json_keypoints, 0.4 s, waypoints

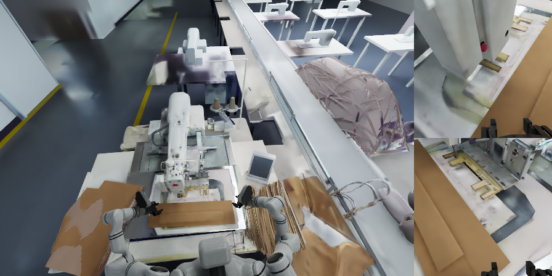R 383 -163 99, 41 43 -81, 81 -58 10, 44. L 391 318 81, 39 -44 -81, -83 -55 -10, 45. Camera -50 35 1207, 66 -4 -75, -9 -100 -2
{"right": {"points": [334.3, -214.7, 195.7, 357.8, -144.7, 95.9, 409.1, -181.9, 102.2]}, "left": {"points": [343.5, 370.5, 178.0, 363.9, 300.1, 77.7, 417.3, 336.0, 84.2]}}

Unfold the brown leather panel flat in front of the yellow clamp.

{"right": {"points": [345.0, -119.4, 166.2, 328.7, -65.3, 55.7, 390.7, -77.9, 58.5]}, "left": {"points": [361.6, 362.4, 161.1, 342.0, 310.2, 50.2, 405.2, 319.3, 53.1]}}
